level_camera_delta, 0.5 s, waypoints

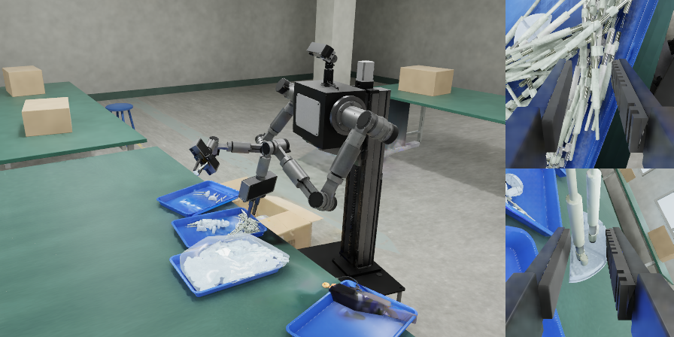R -247 699 1880, -17 19 -97, -55 -83 -6, 19. L -5 806 1675, -20 96 19, 71 1 70, 22. Camera 864, 0 34 94, 100 0 0

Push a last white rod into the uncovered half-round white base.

R498501501500499500481 L503501499495499494499
